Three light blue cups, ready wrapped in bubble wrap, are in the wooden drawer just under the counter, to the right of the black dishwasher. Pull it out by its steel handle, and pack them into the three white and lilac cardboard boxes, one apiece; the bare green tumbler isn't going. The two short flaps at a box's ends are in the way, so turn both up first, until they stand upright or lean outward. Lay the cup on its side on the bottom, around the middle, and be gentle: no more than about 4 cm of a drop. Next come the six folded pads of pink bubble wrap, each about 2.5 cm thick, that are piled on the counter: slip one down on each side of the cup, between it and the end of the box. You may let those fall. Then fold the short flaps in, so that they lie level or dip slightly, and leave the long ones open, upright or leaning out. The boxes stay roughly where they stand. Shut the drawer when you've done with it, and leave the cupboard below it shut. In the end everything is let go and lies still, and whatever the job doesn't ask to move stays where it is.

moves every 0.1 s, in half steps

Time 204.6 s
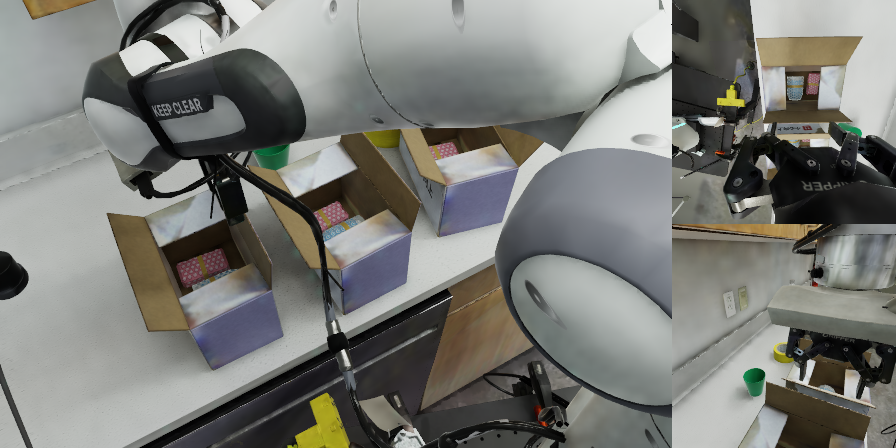C554 R457654368500600500454500589088e538550288

done
